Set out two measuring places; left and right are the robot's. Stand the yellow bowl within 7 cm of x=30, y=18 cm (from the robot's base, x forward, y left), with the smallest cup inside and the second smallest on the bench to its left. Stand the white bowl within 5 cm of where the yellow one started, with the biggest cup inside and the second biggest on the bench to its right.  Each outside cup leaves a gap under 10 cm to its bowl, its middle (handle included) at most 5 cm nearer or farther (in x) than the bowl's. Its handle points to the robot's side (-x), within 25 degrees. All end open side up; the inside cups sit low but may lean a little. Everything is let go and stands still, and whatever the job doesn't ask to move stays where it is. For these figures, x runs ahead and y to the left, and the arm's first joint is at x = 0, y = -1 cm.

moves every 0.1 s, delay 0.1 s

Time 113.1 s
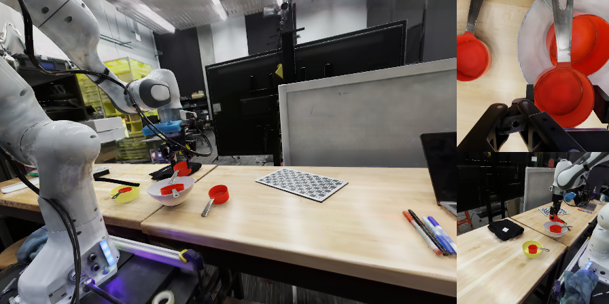C513 R446559428502600499404503528062e389436340

R447496513502503502490
R447497512502503503490
R448497512501503503490
R448497512501504503490
R449498512501504502490
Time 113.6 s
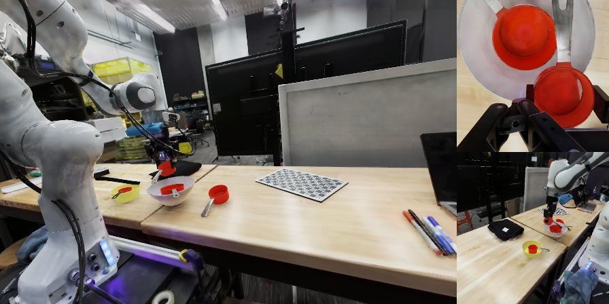C513 R430559435502600500405502530062e387437337

R449498512501503502490
R450498512501503502490
R451499512501503502490
R452499514501504502490
R452499516500504502490
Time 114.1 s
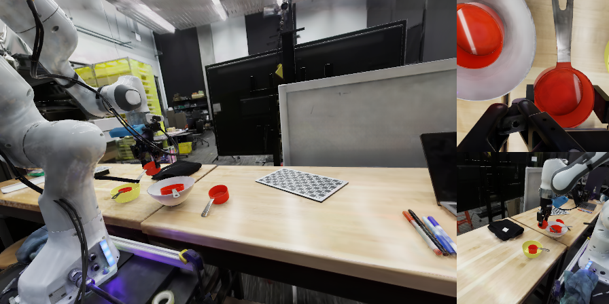C513 R411558442503600501405502532062e387437338

R452499518500504502490
R452500520500503503490
R452501521500503503490
R452501522500503503490
R452502523500504503490
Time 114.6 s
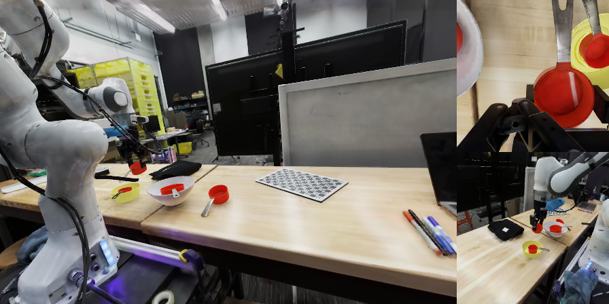C513 R395558447503600501406502535062e387436340

R451502524500504503490
R451503524500503503490
R450503524500503503490
R450503523500503503490
R450503523500504503490
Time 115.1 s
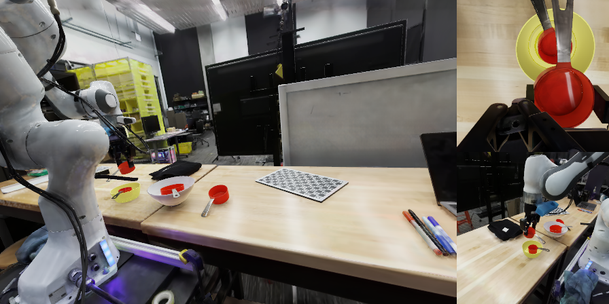C513 R379557454504600502407503537062e387434348

R450503523500504503490
R450507522499504503490
R451511522499503503490
R454519521499502503490
R458526521
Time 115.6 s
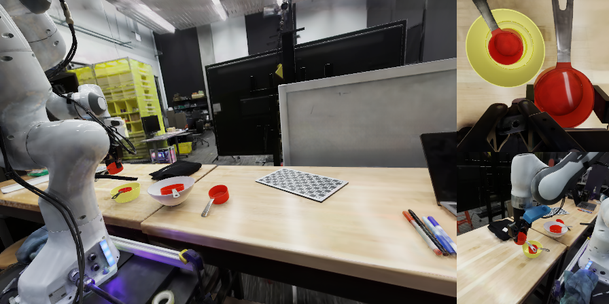C513 R362559461503600503409501540062e386434359

R466535518
R471540516
R480532512
R486530509
R490527508
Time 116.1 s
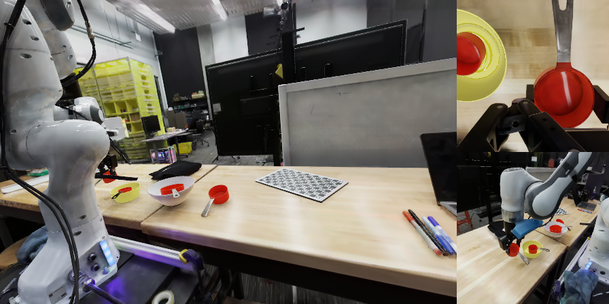C513 R352569465502600502409501541062e386435373

R492525507
R494520505
R495518505
R496515505
R498513505
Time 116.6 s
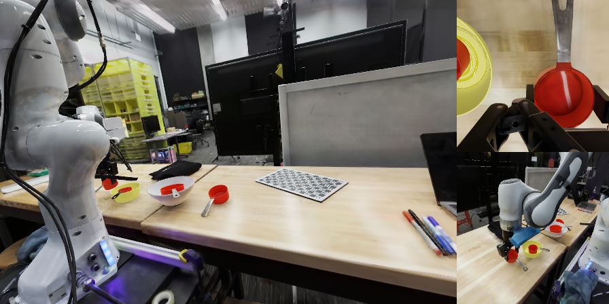C513 R349578466501600501409501541062e387437383

R499512504
R499509504
R500508504
R500509504
R501510504
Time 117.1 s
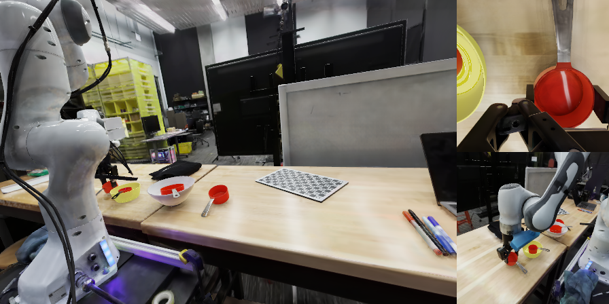C513 R349581466501600501409501541062e387438387

R500508504
R500506504
R500503504
R500501504
R500500504
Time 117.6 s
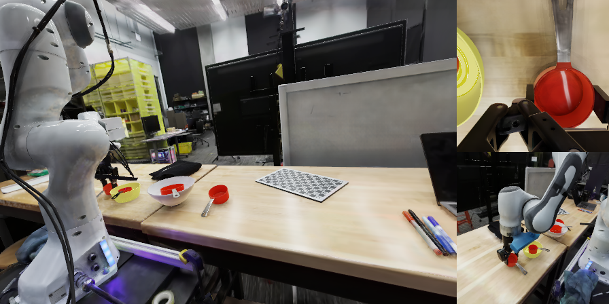C513 R349584466501600501409501541062e387439389

R500500504
R500501503
R500501502500501500518
R500501501500500500518
R500501500500500500518
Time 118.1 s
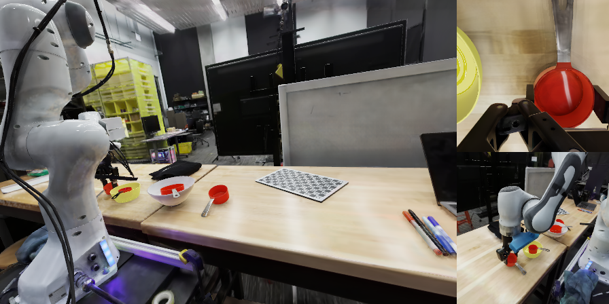C513 R349584467501600502409500541065e387439389

R500500500500500500513
hold
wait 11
R500491499
R500481499
R500464499
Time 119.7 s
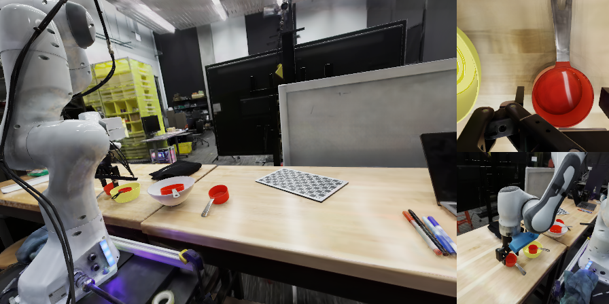C513 R349583468501600502409500541080e387439388

R500449496
R501436493
R501428491
R501428489
R500430488
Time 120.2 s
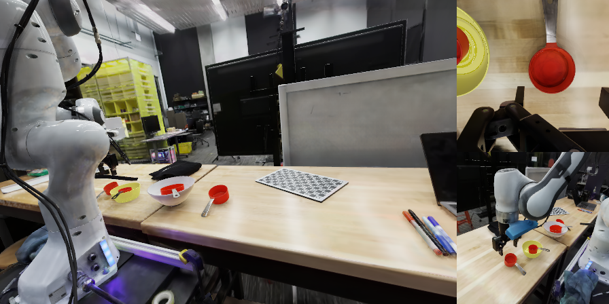C513 R349570470501600503410500543080e386436379

R498442487498498501508
R496453487498498501508
R495470488498498502507
R495484488497498502500
R495493488497498502500
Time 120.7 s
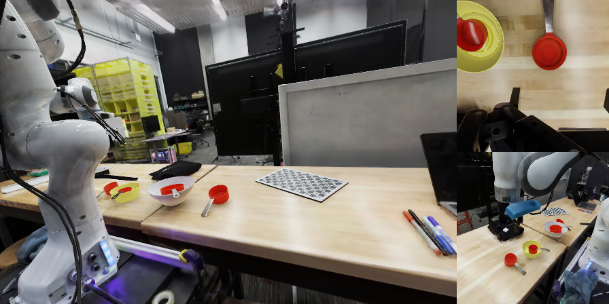C513 R350549470503600505410501543088e385434364

R495496489496498502500
R494497489497498503500
R494496490497498503500
R495496492498498502500
R498496494
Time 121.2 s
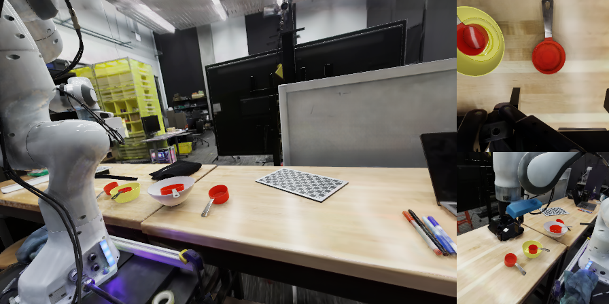C513 R349548468502600503409500542088e385434363

R499497497
R500498499
hold
hold
hold
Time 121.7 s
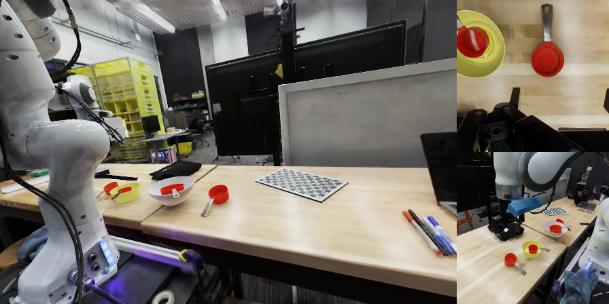C513 R348547467501600502409500541088e385434361

hold
hold
hold
hold
hold
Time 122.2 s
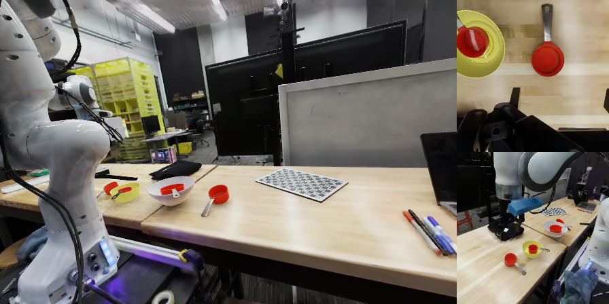C513 R348547467501600502409500541088e385434361

hold
hold
hold
hold
hold
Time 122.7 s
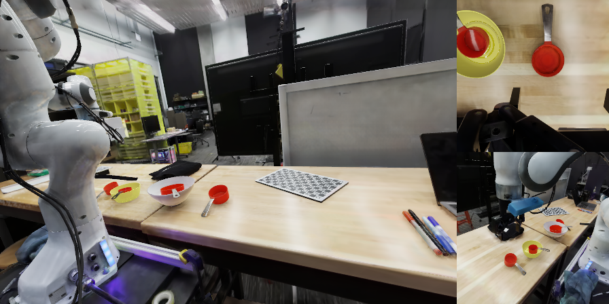C513 R348547467501600502409500541088e385434361

done
